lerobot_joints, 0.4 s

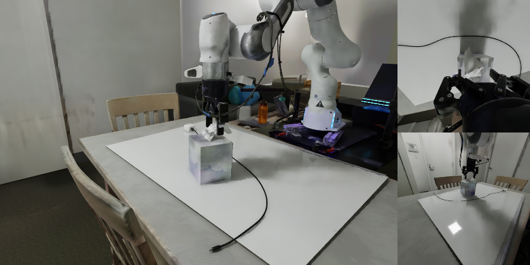R joints -1 32 3 -96 -1 127 16, 675 23 157, -2 1 -100, 26 97 0, 85. Camera 1177 637 421, -55 -77 -32, -81 58 0
{"j1.pos": -0.8, "j2.pos": 32.3, "j3.pos": 2.9, "j4.pos": -95.6, "j5.pos": -1.0, "j6.pos": 126.8, "j7.pos": 16.4, "grip.pos": 97}

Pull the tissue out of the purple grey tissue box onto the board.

{"j1.pos": -0.8, "j2.pos": 31.1, "j3.pos": 2.9, "j4.pos": -97.8, "j5.pos": -1.0, "j6.pos": 128.8, "j7.pos": 16.4, "grip.pos": 29}
